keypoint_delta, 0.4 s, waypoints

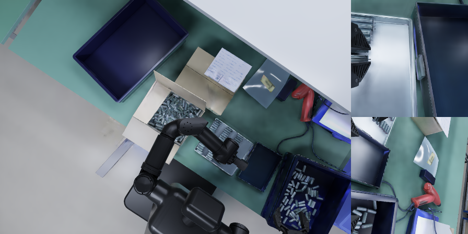R 574 1223 -396, 14 59 79, 98 0 -18, 108. L 367 1478 -127, 42 89 16, -49 37 -79, 18. Camera 1513, 0 100 5, 100 0 0

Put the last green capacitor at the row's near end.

L419401556446512481445529476
